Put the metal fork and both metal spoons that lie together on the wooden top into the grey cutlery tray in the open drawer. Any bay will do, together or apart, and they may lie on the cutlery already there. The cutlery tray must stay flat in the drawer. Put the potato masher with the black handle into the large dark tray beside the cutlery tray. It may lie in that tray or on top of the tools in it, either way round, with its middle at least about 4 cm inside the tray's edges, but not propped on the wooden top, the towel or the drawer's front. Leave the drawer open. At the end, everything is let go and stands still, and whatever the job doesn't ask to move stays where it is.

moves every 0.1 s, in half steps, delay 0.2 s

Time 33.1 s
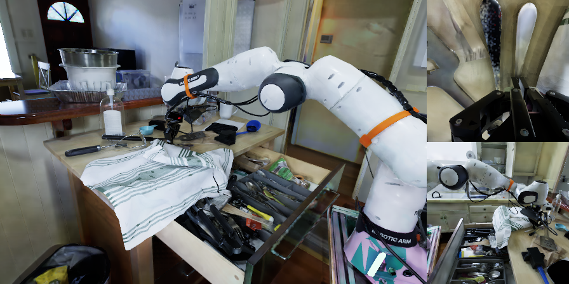C521 R456607506484599504472500404008e553520422

R506502496
R506502496
R506502496
R506502496
R506502496
R506502496
R506502496
R506502496
R506502496
R505502498
R505502498
R505502498
R505502498
R505502498
R505502498
R505496498
R505490498
R505468498
R504448500
R502410501
R500370506
R500378511506502502492
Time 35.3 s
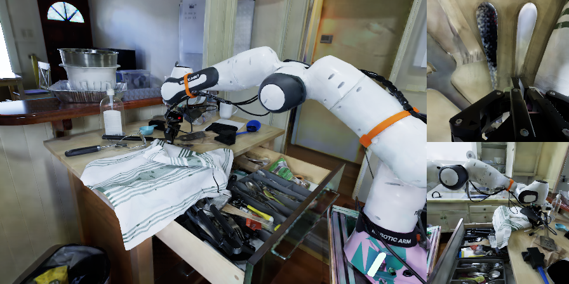C521 R456604504486599502473498404008e553519422

R501400513506504502492
R504434512506504500492
R504458512506504500492
R501468513506504500492
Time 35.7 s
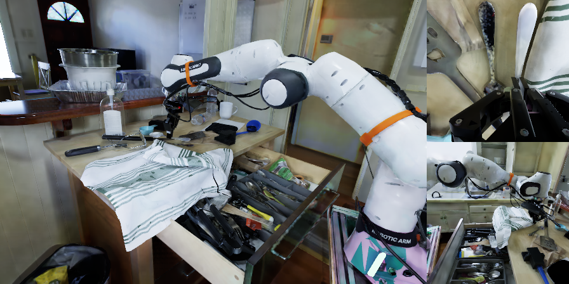C521 R456594504485599501474497403008e554517422

R500468515506504500492
R499470513506504500492
R499474508506504502492
R500482504
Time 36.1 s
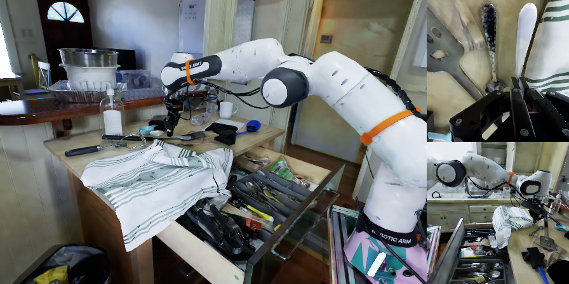C521 R456592505486599503473499404008e555516422

R500492500
hold
R501508496
R501508496
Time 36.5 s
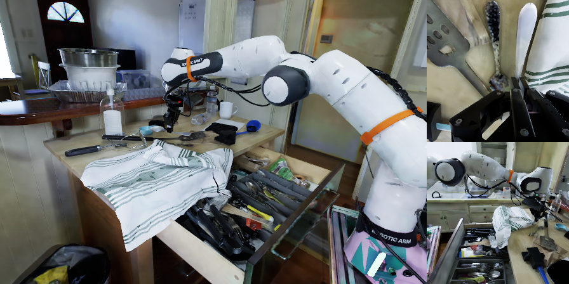C521 R456590506485599504472500404008e555515421

R501506498
hold
hold
R500496500
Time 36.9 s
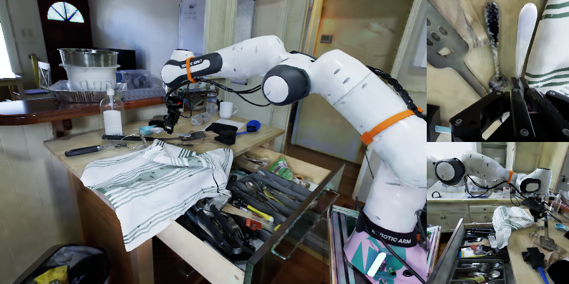C521 R456591505485599504472500404008e555514421

hold
hold
hold
hold
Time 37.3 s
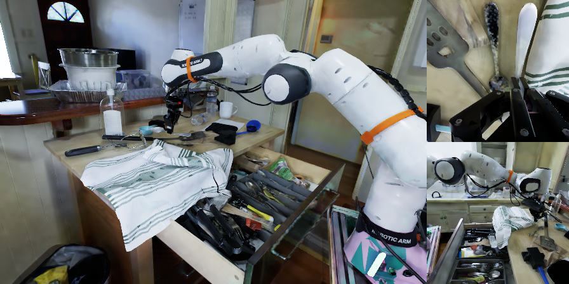C521 R456590505485599505472500404008e555514421

hold
R519502497
R537502493498502499492
R564502484499506497492
R587498476497508497492
R584494471497506497492
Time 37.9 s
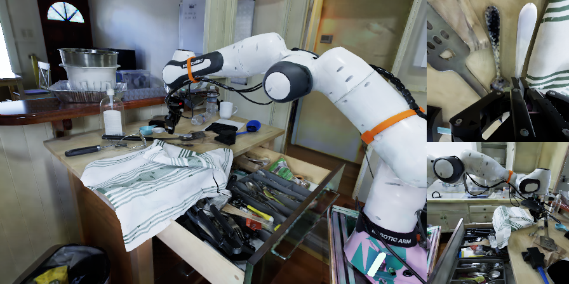C521 R461591506486599505469501405008e557509419

R593492465496508499492
R598492463496508499492
R594494464496508499492
R599496461497510497492
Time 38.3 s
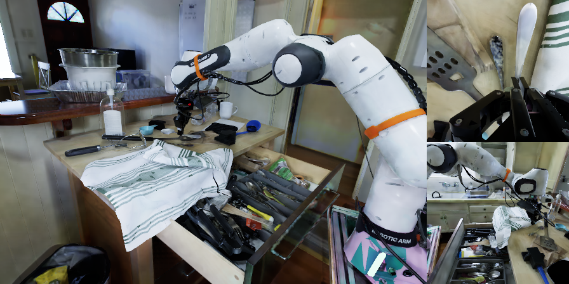C521 R471591504487599505465500406008e561499415

R599496461497510497492
R591494465497512497492
R591494465497514497492
R592492467499516497492
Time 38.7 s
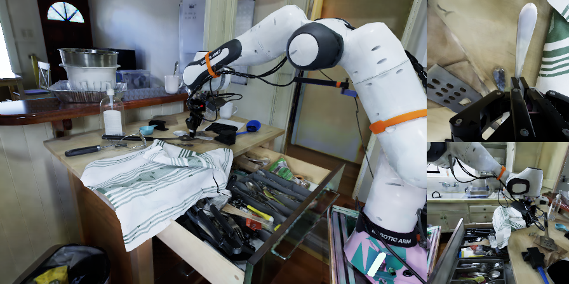C521 R485592500490599504460499408008e567490411

R584490471498516499492
R587490470498518499492
R589488470498518499492
R581488474499518497492
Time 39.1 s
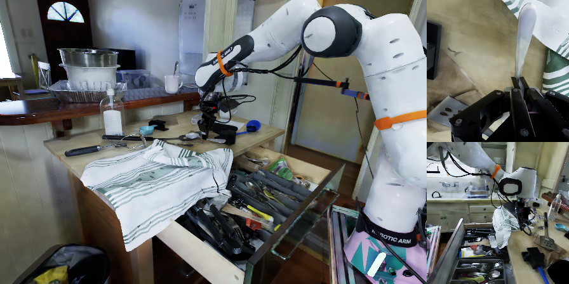C521 R499592496492600503453499412008e573482407

R583488474501518498492
R583486474501518498492
R578486477501516498492
R580486476500516500492
